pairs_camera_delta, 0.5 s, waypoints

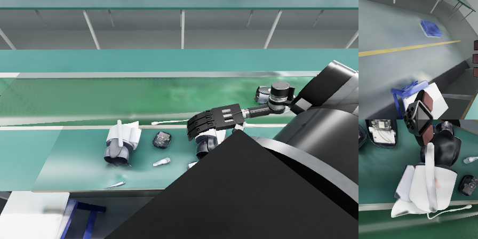R 199 93 885, -40 92 -3, -67 -27 69, 117, tips -38 84 167, 69 211 227, 65 238 202, 65 258 170. L -664 479 486, -37 -11 92, 86 -42 29, 117, tips -33 -92 163, 54 -218 212, 49 -244 186, 46 -262 154. Base. Head -40 52. Camera 908, 1 -62 -78

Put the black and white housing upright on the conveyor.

R: position x=+1 y=+47 z=+56 rotation rx=-0.4 ry=-0.1 rz=+0.2 thumb thumb_x=+0 thumb_y=+0 thumb_z=+0 index index_x=-1 index_y=+0 index_z=+0 middle middle_x=+0 middle_y=+0 middle_z=+0 ring ring_x=-1 ring_y=+0 ring_z=+0 | L: position x=+0 y=-1 z=+0 rotation rx=+0.0 ry=+0.0 rz=+0.1 grip=+1 thumb thumb_x=+0 thumb_y=+0 thumb_z=+0 index index_x=+1 index_y=+0 index_z=+0 middle middle_x=+1 middle_y=+0 middle_z=+0 ring ring_x=+0 ring_y=+0 ring_z=+0 | base forward=+0 left=+0 turn_left=+0.0 | head pan=+0.0 tilt=+0.1
